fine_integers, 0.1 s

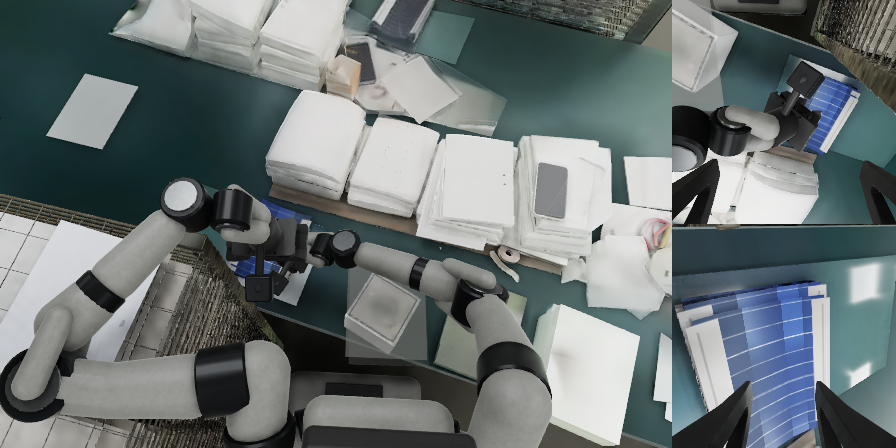R 391 226 110, 8 57 -82, 34 76 56, 39. L 304 184 389, 1 -4 -100, -3 100 -4, 89. Camera 25 52 1212, 38 2 -92, 5 -100 0
39132,22590,11036,-5471,-29173,-9376,3924,30391,18382,38893,-399,31305,-702,8901

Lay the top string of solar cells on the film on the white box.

39504,23284,9011,-4756,-29751,-8611,3982,30391,18382,38893,-399,31305,-702,8900
